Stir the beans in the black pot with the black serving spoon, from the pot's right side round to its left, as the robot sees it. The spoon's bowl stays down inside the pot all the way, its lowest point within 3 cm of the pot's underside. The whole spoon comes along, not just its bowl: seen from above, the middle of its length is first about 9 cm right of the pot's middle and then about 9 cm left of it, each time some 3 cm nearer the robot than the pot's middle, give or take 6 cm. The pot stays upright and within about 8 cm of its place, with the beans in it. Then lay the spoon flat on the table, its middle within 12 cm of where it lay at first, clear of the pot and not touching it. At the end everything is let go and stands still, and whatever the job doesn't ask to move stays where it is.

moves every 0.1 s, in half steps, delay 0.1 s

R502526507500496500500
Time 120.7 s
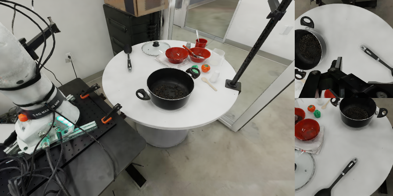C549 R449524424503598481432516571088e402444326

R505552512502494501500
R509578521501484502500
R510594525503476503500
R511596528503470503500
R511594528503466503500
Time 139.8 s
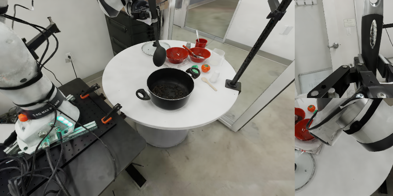C549 R504535384537485408409513461026e437471371

R486490505493498496490
R491490504495500497490
R495494503
hold
hold
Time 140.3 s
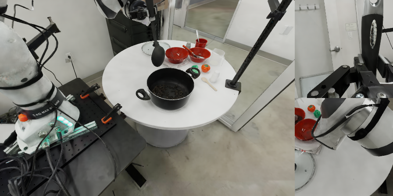C549 R502534385537481409409513460026e436471372

R504502499
hold
R501502502
R501504504
R501504504
R501504504
R501502504
R501502504
hold
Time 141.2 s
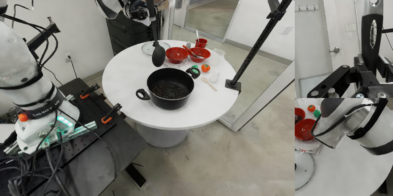C549 R502534384537481409409513460026e436471372

hold
hold
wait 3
R496524514506500502490
R492546529512500503490
R489568543527502509490
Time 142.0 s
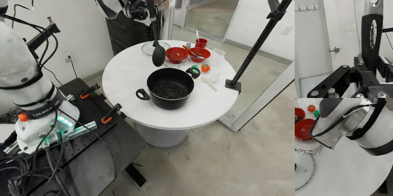C549 R503535386537482409409513460026e437472373

R485584550540502513490
R483586549550504515490
R481580549556506517490
R480578544557506517490
R480576542557506517490
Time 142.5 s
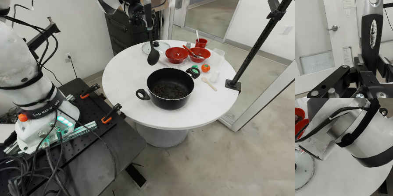C549 R499549396538508408408513464026e437473374

R480572538559506518490
R476568537559506518490
R473564538559506518490
R469560537559506518490
R466560534557506517490
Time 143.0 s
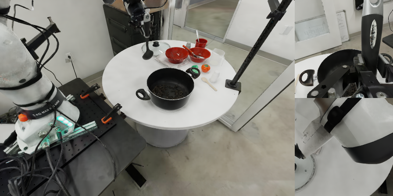C549 R497563406533542415405513470026e438471371

R463560531557506517490
R459560528556506517490
R457558528556506517490
R455556527556506515490
R454554527556506515490
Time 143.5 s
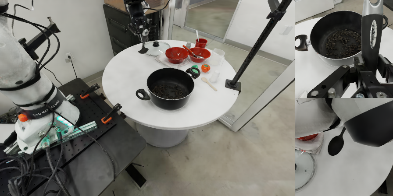C549 R492576415524571433404510476026e439466365

R454554525556506515490
R452552525556506517490
R452552525556506517490
R450550524554506516490
R451548522554504516490
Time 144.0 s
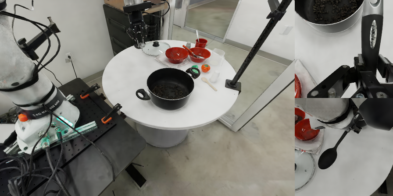C549 R486588425514591460402507481026e440462358

R453546523553504518490
R453546523553504518490
R452548525553504518490
R452552526542502513490
R449558528533502509490
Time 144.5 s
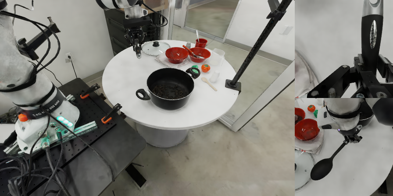C549 R479600432503599490401501484026e443462354

R452556531523502506490
R451562537515504506490
R454568542510504503490
R463558538506504500490
R468562541504504499490
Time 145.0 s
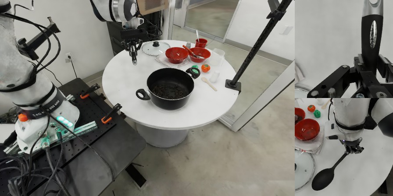C549 R470611438499600498402498483026e446466358

R474566543505506497490
R479570542505506497490
R481570539505504497490
R488552530505504497490
R495544528505504497490
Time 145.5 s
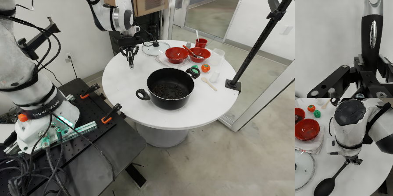C549 R465623444498600498402498483026e449474366

R498536522505506497490
R499530520505506497490
R499528518505504495490
R500524515505504495490
R501522513505504495490
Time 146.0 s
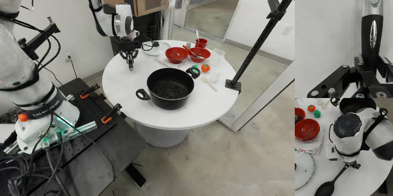C549 R464629446498600498401498483026e450479370

R501518511505504497490
R501516511505504497490
R501516511505504497490
R504512509505504497490
R502508509505504497490
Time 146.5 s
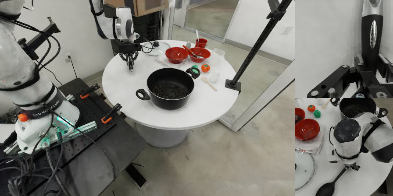C549 R463633446498600498402498483026e451482372

R502504507505504497490
R503502505505504497490
R503502505503504497490
R503502503503504497490
R501500502503504497490
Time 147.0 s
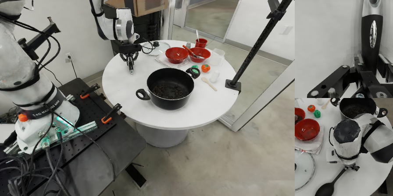C549 R463633447498600499401498484026e451482373

hold
hold
hold
R497500495
R497500495
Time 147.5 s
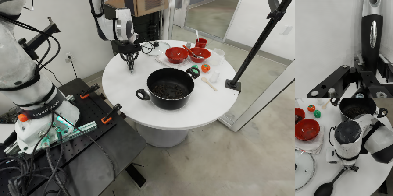C549 R464633448500600500401500485026e450482373

R497500495500500500524
R497500495500500500524
R497500495500500500524
R497498495500500500516
R497496497500500500508
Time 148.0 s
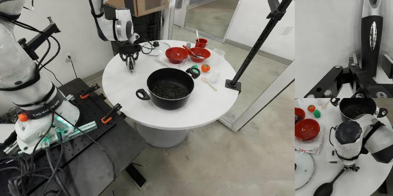C549 R464634448500600500401500485050e450482373

R499496498
R501496498
R501496498
R500494500
R500494500
R500496500
R501496498
R501478498
R501460498
R501420498
R497386495
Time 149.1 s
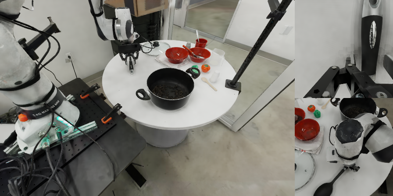C549 R464630449501600501401501485050e448479371

R494362490497500503538
R494350484495500505538
R494372478495498505536
R492400475495496505526
R492442475495496505518
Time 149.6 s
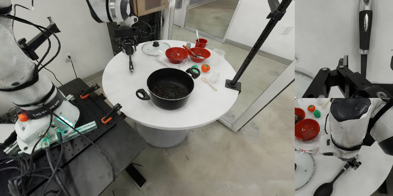C549 R465607450503600502401503487079e444468363

R489474478494496507509
R490494483495496509500
R491500487495496509500
R492500490495496509500
R493498494498496508500
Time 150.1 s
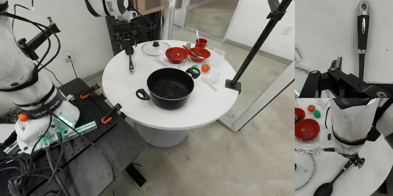C549 R464604448502600501401502486088e441464360

R495498497498498506500
hold
hold
hold
hold
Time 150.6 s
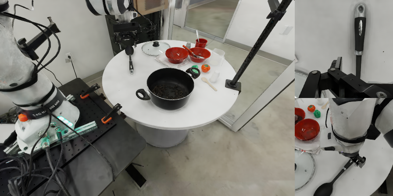C549 R463603447500600500401500485088e442464359

hold
hold
hold
hold
hold
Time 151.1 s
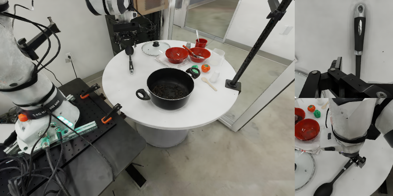C549 R463603447500600500401500485088e442464359

hold
hold
hold
hold
hold
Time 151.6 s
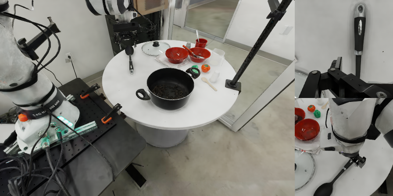C549 R463603447500600500401500485088e442464359

hold
hold
hold
hold
hold
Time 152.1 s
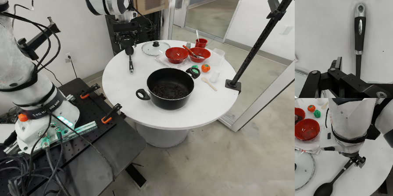C549 R463603447500600500401500485088e442464359

done
